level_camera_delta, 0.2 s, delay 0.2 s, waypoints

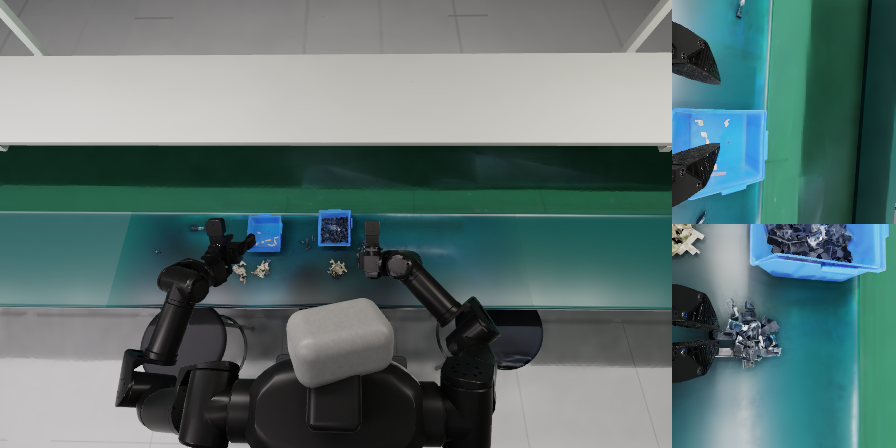R 89 1279 440, 1 93 38, 100 0 -1, 9. L -348 1161 484, 5 70 71, 100 -7 -1, 60. Camera 1297, -2 91 41, 100 2 0

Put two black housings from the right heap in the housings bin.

R500460492500500500491 L501500500499499499501
